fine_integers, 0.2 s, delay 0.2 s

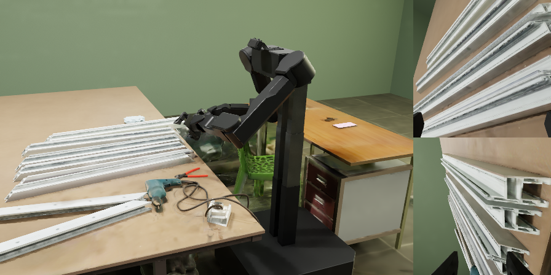R 287 -383 91, 93 9 -36, -36 6 -93, 40. L 389 -199 153, 44 -82 -38, -65 0 -76, 99. Camera 947 1683 820, -32 -88 -34, -94 34 0
28731,-38304,9068,-14495,14459,-9021,4017,38882,-19869,15284,13388,-21709,17129,9904

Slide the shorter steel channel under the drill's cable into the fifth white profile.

done
